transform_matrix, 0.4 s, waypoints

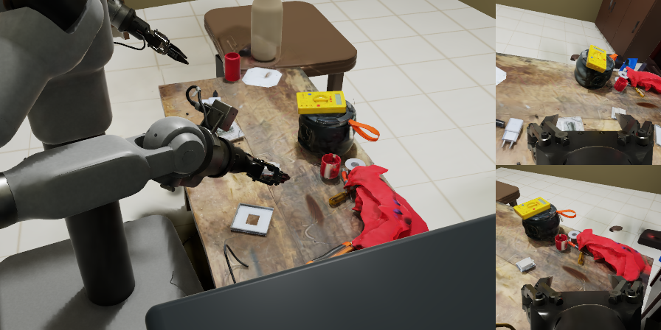R 335 -249 237, 73 30 -61, 40 -91 2, 88. L 326 265 240, 72 -38 -59, -24 -92 30, 88. Camera -45 -995 908, 32 72 -62, 92 -40 0
right matrix: 0.554 0.403 0.728 0.335 0.265 -0.915 0.304 -0.249 0.789 0.025 -0.614 0.237; gripper: 0.088
left matrix: 0.656 -0.241 0.715 0.326 0.070 -0.924 -0.376 0.265 0.751 0.297 -0.589 0.240; gripper: 0.088

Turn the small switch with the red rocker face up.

right matrix: 0.525 0.544 0.655 0.377 0.363 -0.839 0.405 -0.158 0.770 0.025 -0.638 0.196; gripper: 0.083
left matrix: 0.743 -0.164 0.649 0.356 0.281 -0.804 -0.524 0.201 0.608 0.572 -0.551 0.208
